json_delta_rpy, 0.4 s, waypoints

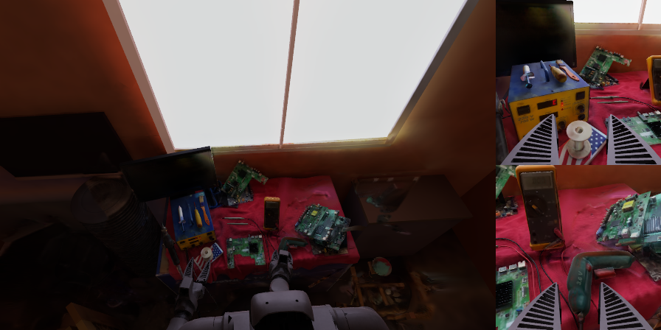R 360 -99 92, 70 -20 -69, -27 -96 0, 52. L 321 286 172, 91 -15 -37, -17 -99 0, 68. Camera -58 60 1324, 63 -1 -78, -6 -100 -3

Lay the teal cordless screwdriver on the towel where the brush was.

{"right": {"position": {"x": 0.5, "y": -0.8, "z": -10.6}, "rotation": {"roll": 0.1, "pitch": 0.3, "yaw": -0.2}, "grip": 0.45}, "left": {"position": {"x": -0.1, "y": -0.1, "z": -0.2}, "rotation": {"roll": 0.0, "pitch": -0.1, "yaw": 0.0}, "grip": 0.58}}
